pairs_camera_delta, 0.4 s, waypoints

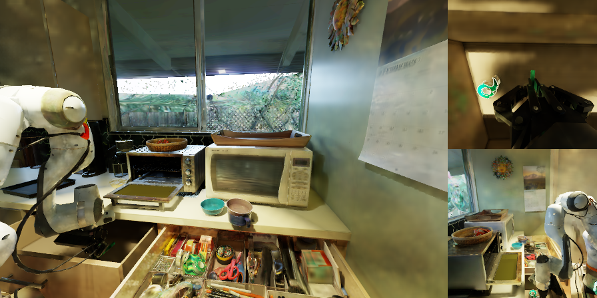R -568 489 752, -1 98 19, -99 -3 14, 12. Camera 689, 0 -98 -19

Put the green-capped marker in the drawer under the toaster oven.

position x=+2 y=+31 z=+12 rotation rx=+0.1 ry=+0.4 rz=-0.3 grip=-12
